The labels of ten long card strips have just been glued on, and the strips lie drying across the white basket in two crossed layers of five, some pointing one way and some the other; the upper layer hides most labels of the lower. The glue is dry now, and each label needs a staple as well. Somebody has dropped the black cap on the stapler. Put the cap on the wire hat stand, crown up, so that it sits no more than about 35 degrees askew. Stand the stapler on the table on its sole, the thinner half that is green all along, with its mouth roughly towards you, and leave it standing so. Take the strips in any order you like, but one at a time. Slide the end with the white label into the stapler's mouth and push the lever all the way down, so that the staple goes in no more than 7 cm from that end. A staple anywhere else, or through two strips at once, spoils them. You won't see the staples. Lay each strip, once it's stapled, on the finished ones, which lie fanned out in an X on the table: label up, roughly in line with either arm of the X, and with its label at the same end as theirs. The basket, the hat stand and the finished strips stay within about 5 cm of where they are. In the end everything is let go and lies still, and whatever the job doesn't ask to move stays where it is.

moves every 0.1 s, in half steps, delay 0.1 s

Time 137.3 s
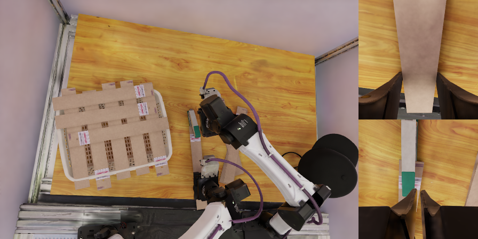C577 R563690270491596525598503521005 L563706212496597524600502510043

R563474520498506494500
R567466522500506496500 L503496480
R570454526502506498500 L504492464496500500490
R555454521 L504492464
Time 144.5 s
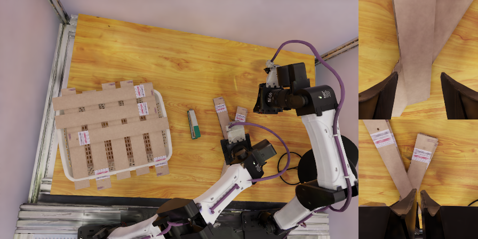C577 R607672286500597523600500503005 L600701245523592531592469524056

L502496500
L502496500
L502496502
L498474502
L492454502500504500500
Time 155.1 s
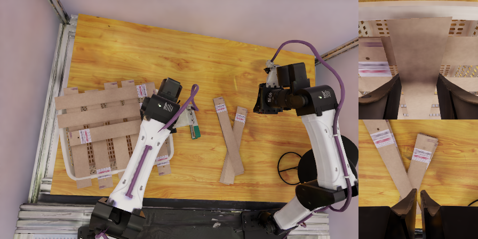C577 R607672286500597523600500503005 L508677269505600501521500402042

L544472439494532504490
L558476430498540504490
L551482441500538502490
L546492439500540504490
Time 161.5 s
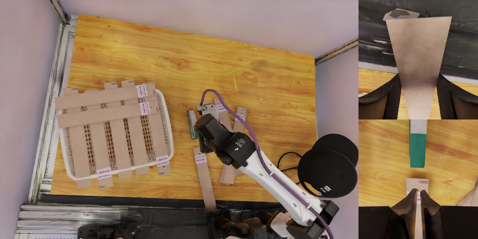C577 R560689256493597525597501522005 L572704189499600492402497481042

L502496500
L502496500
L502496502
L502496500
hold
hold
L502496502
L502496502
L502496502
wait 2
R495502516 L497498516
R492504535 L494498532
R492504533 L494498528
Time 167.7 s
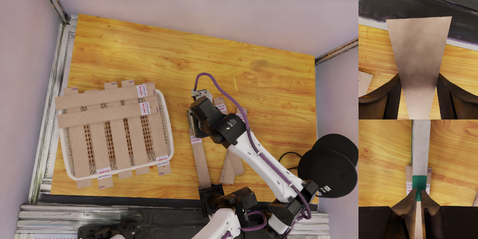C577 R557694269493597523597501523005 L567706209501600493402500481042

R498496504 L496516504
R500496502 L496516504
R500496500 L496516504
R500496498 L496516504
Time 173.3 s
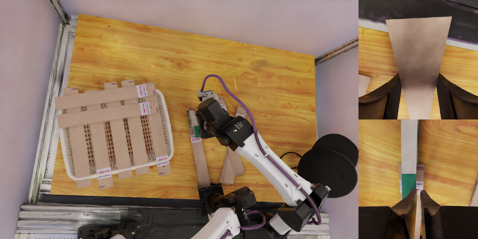C577 R562694269492596525598503521005 L567707210500600494402499482042

R572464506506508496500 L500506500
R575454514512508497500 L503502484
R576452524516508499500 L506496466498498502490
R563466516512504497500 L506496466
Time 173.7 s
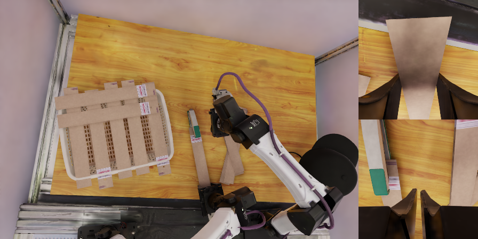C577 R575691269495597526599501515005 L567707210499600494402498482042

R569468520514506499500 L515492447496498500490
R572468526514506499500 L526488424492498498490
R580468523514508499500 L538484404490500499490
R582462527516508499500 L550478389488498497490
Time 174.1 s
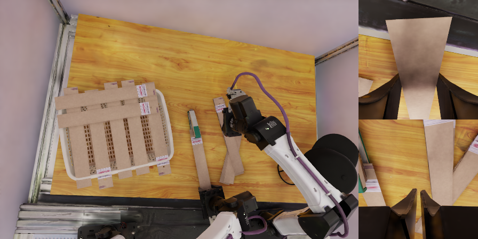C577 R586689271496596528599501511005 L569707205499600497402498482042

R555466523514504501500 L537478414490496497490
R545470517514502499500 L547466443490494497490
R541474518512502499500 L560456470492492498490
R537480514510502499500 L563454484494492496490
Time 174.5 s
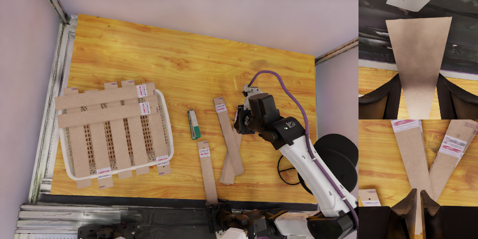C577 R595686273497595532600500507005 L577706195499600494401498485042

R539478516510502499500 L551458511496492492490
R537476516512502501500 L524464535496492492490
R533476514510502501500 L523464551497492490490
R529476514510502501500 L532466570499492484490
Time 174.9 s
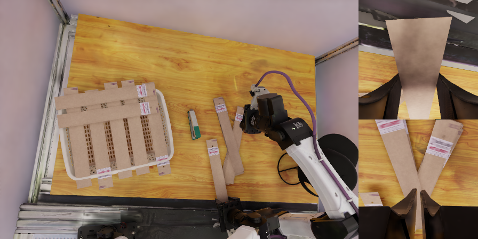C577 R601685274499594534600500505005 L585703200503600495402502481042

R523476515510502501500 L537466578499494480490
R519478513508500502500 L539468578501498478490
R513480509508500502500 L535470552501500482490
R511482509508500502500 L539468552501502480490
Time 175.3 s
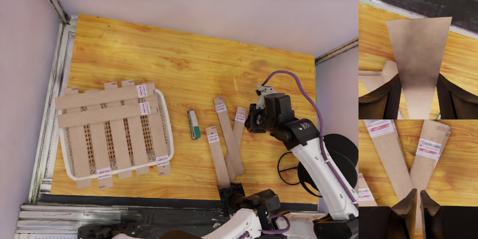C577 R605684275499594535600499503005 L587702213508600497403507477042

R508482508508500502500 L547466555503502476490
R509482510508500502500 L552464571502500474490
R507482510508500502500 L545466557503500476490
R507482510508500502500 L546464563503498476490
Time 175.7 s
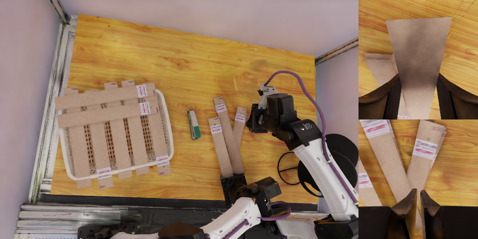C577 R606684275500593536600499503005 L590702222513599499404512476042

R507482510506500502500 L546464563502500474490
R509482510506500504500 L554462565504500472490
R507482510506500504500 L547464551503502476490
R506482508506500504500 L543466548503500478490
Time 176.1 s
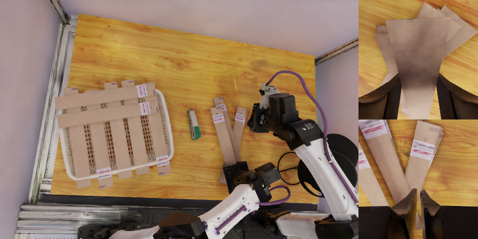C577 R608684275500593536600499502005 L594701234520598502405520475042

R502480508508498502500 L540468538501502478490
R502480508508498502500 L540468532501502480490
R502482508508498502500 L538468528501502480490
R502482508506500502500 L535466522501502482490
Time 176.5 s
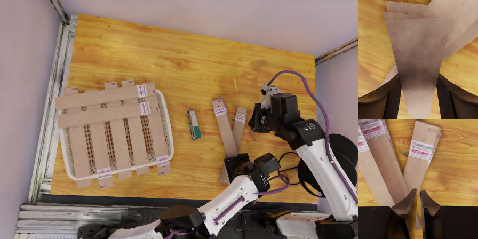C577 R608683275499593536600500503005 L596701239524597503406524474042

R502484508506500502500 L529474510501502484490
R500484508506500502500 L526478502499502484490
R500484508506500502500 L526484498499502486490
R500484508506500502500 L524490499499502486490
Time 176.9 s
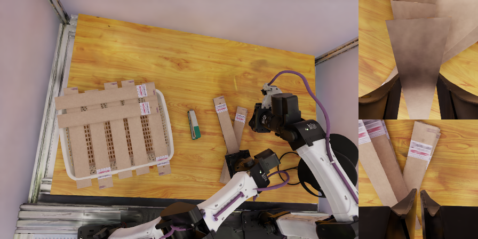C577 R608683275500593536600499503005 L598701242526596504407527475042

R500484508506500502500 L518498497497502488490
R500486508 L516500495497502490490
R500490506 L514494495497500490490
R498494504 L516488495497500490490
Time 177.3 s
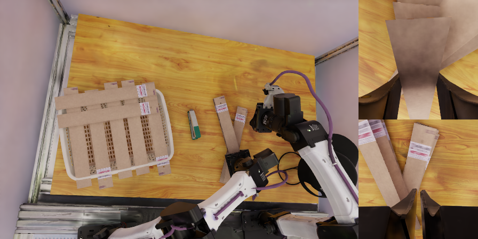C577 R609682276499592538600500503005 L599703243528596504407528475042

R498498504 L514486495497500490515
L514484493498500492515
L512484493498500492515
L510484493498500492500
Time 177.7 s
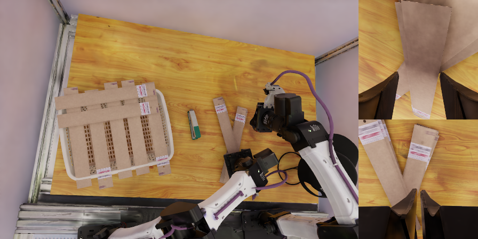C577 R609681276499592539600500503005 L599703243529596504408529475055

L510486493498500494500
L506484496
L506480500
L504482500
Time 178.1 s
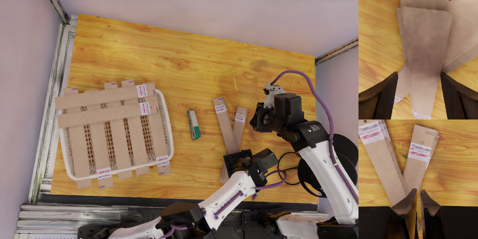C577 R609681276499592539600500503005 L600704242530595502408530475056

L504482502
L504482502
L504482502
L504482502
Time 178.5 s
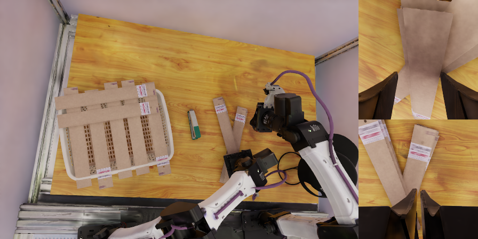C577 R609681276499592539600500503005 L600704242530595502408530475056

L504482502
L504482502
L502484502
L500488502
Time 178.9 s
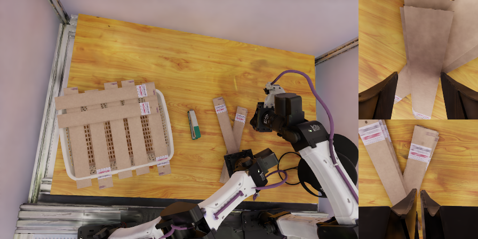C577 R609681276499592539600500503005 L600703242531595503408531475056

L498492500
L498496500
hold
L498504500
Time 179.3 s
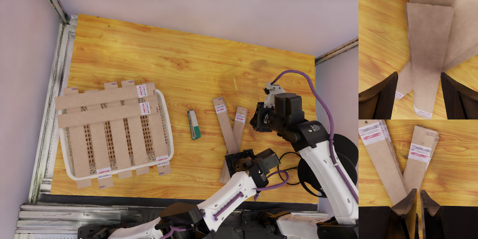C577 R609681276499592539600500503005 L601701242532595503409532475056

L498506500
L498504500
L494482502
L488458503500498502500
L465446510498490502500
L441442518496482502500
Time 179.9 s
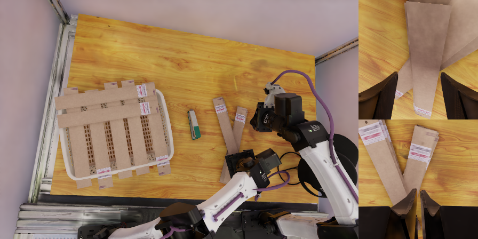C577 R609681276499592539600500503005 L600699242531595503408531475056

L425450520494478504500
L407468524492472508500
L401488522491472513500
L397502516489470515500
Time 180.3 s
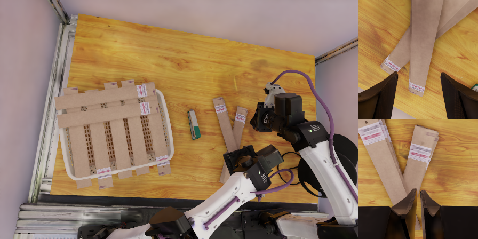C577 R609681276499592539600500503005 L592686246533594506412533466056

L422512511491478513500
L423506513491478511500
L421500515493476510500
L407496516491472513500
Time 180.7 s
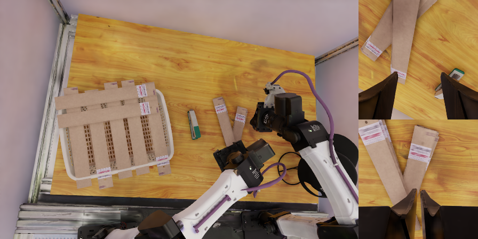C577 R609681276499592539600500503005 L581683248530595506416529455056

L425500512493478510500
L423498513491478511500
L417502511491476511500
L403506512487474513500
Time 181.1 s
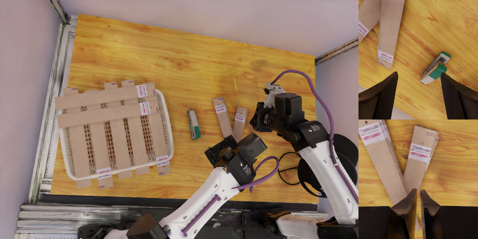C577 R609681276499592539600500503005 L570678252528596507422528444056

L420510509489478513500
L420504511489478511500
L420506507489478511500
L406506506487474511500
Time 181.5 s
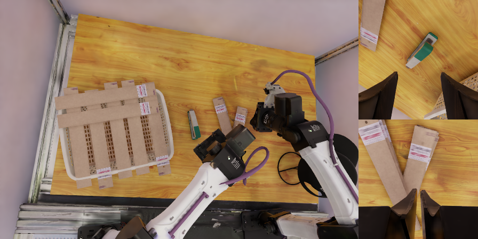C577 R609681276499592539600500503005 L559675255526596508428524435056

L424510502488480509500
L420508505486478509500
L420510505486478509500
L408514503483474509500
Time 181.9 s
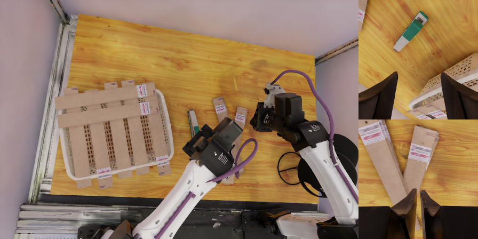C577 R609681276499592539600500503005 L548671258524597509436523426056

L426518500484480507500
L422516499484480507500
L424518497484480505500
L412520497482476505500
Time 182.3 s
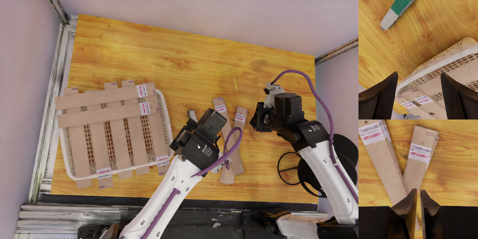C577 R609681276499592539600500503005 L536669260522597509445520419056

L432522496482482505500
L428522498484480503500
L428524496482480503500
L416524497482476501500
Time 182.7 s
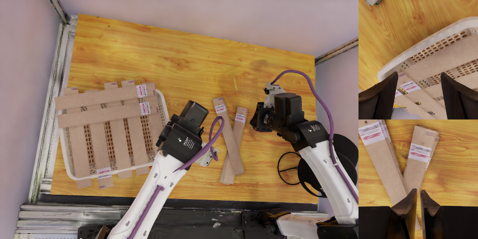C577 R609681276499592539600500503005 L526668263520598508453517413056

L434522494484482501500
L430526494484480501500
L430528494482480501500
L418530497480478501500
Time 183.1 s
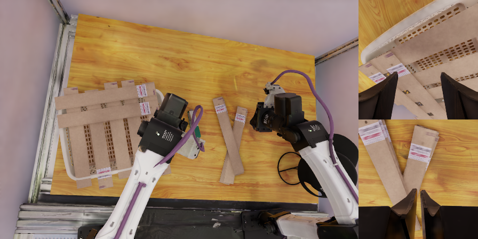C577 R609681276499592539600500503005 L514667265520598508465515408056

L434530494482482501500
L432530496482482499500
L434528496482484499500
L422530497482480497500
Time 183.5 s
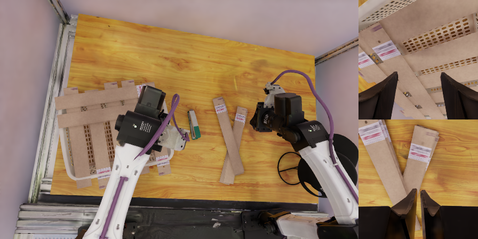C577 R609681276499592539600500503005 L502667266519598507476512404056

L438528498484484499500
L436528502484484497500
L438528504484486497500
L426530508484482495500
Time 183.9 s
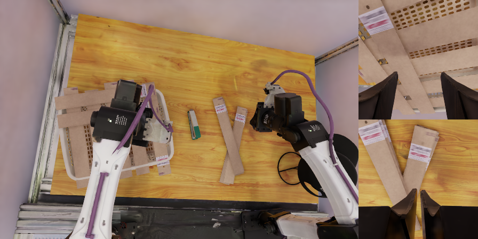C577 R609681276499592539600500503005 L491667267519598507488510401056

L440532508486488497500
L438540510484486495500
L440544510482488495500
L429542514480484493500
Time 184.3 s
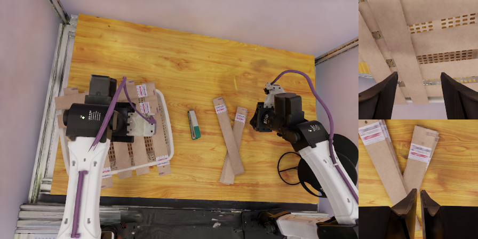C577 R609681276499592539600500503005 L480666269520598509499509400056

L441542512482488493500
L442542507482488493500
L456542503482490493500
L458540504483492491500
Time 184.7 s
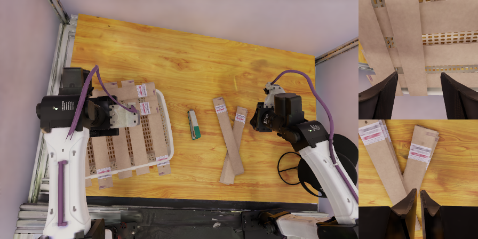C577 R609681276499592539600500503005 L468667271520598508510507401056

L460540506483492491500
L462542502483492491500
L472542502484496493500
L482542501484498493500
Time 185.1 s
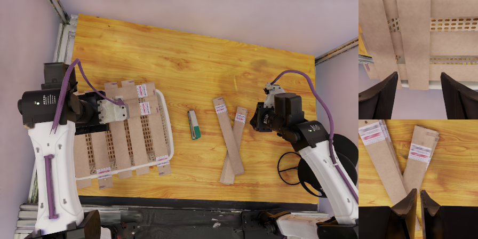C577 R609681276499592539600500503005 L461667273521597509517505402056

L486540501486500493500
L486540501486498493500
L484542499486498493500
L484542501486498493500
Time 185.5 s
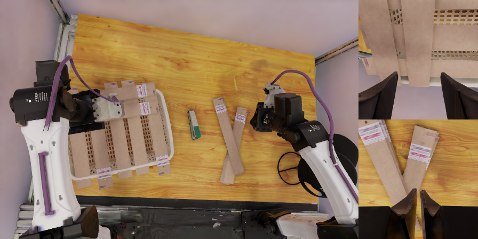C577 R609681276499592539600500503005 L459667273521597509519505402056

L486542501486500493500
L494542500486500493500
L498542498486502493500
L502540498486504493500
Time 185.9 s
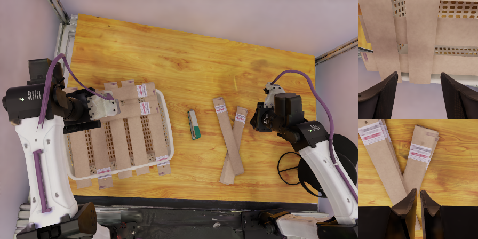C577 R609681276499592539600500503005 L457667273521597508521504402056

L504540498488504493500
L502542500488504493500
L502542500488504493500
L502540498488502493500
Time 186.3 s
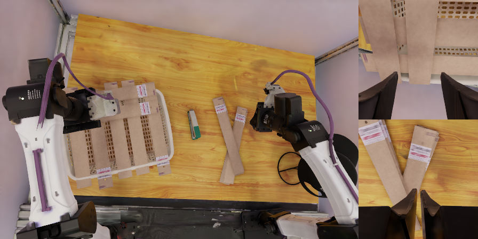C577 R609681276499592539600500503005 L457668273522597507521503402056

L502528498492502494500
L502508498
L502496496
L502496496
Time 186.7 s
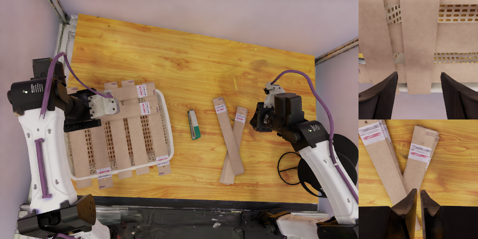C577 R609681276499592539600500503005 L457673274524597502520497402056

L500496496
L500496498
L500496498
L500496498
L500496498
L500496498
L500496498
L500496498
L500496498
L500496498
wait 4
L506510504
L511522509502500502500
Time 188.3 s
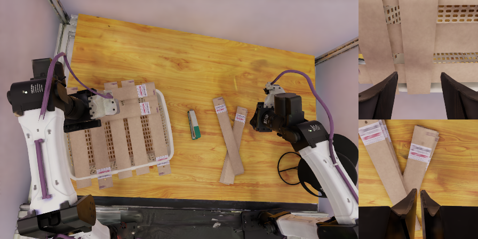C577 R609681277499592539600500503005 L457673273525597502519497402056

L511526511
L507528518
L505522524506498504500
L505520522508498504500
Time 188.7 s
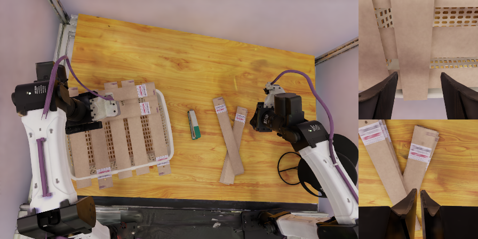C577 R609681277499592539600500503005 L458677272525597500520495402056

L505516522506498504500
L507516516506500504500
L507514514506500504500
L507518510506500504500
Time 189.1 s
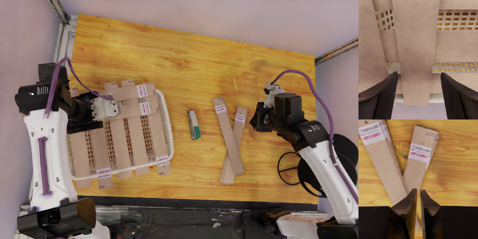C577 R609681277499592539600500503005 L457679273525597502521497402056

L508518508
L508518508
L506516508
L506516508
